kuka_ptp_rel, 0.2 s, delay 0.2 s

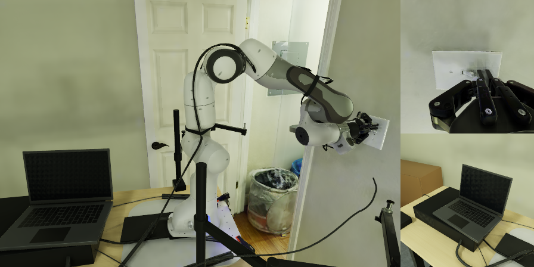R joints 19 -6 -27 -131 156 141 -73, -56 -679 340, 12 -99 1, 2 1 100, 5. Camera -817 159 643, 92 -16 -35, -17 -98 0

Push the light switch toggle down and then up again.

PTP_REL {A1 -0.02, A2 0.07, A3 -0.02, A4 -0.09, A5 0.04, A6 -0.19, A7 -0.03}
GRIP(6.0)
